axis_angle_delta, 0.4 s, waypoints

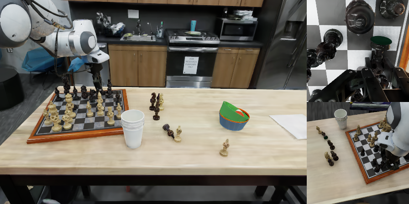R 736 -27 41, 5 -10 -99, 92 40 0, 26. Camera -66 -458 481, 85 16 -49, 20 -98 3

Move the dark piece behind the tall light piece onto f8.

position: -0.9 0.6 4.8; rotation: -0.93 -0.20 -0.30 0.3; gripper: 0.0
